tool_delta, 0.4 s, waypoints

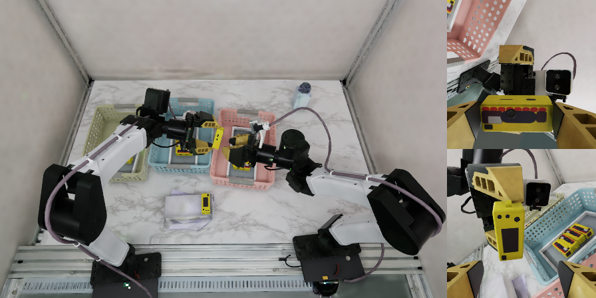R 24 650 396, -95 8 31, 30 55 78, 70. L -18 632 416, 96 29 0, 25 -83 50, 60. Camera 856, 1 86 51, 100 -1 0

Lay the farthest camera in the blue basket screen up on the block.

R530475493511513486501 L481517493494496511489
